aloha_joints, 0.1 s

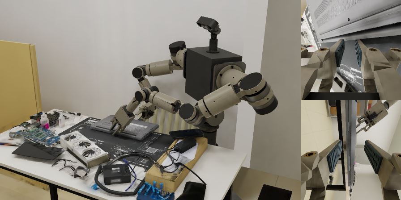R joints 163 -53 -73 110 -79 -91 -124, 358 -221 14, 75 66 0, 0 0 100, 40. L joints -142 -115 151 -50 -33 57 89, 549 -51 35, 31 -55 -78, -37 68 -63, 20. Camera 948 1613 831, -32 -88 -34, -94 34 0
[-2.483, -2.003, 2.635, -0.870, -0.584, 0.997, 1.548, 0.27, 2.837, -0.930, -1.281, 1.919, -1.380, -1.582, -2.167, 0.53]

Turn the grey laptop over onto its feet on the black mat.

[-2.523, -2.011, 2.579, -0.882, -0.595, 1.052, 1.570, 0.26, 2.837, -0.930, -1.281, 1.919, -1.380, -1.582, -2.167, 0.55]
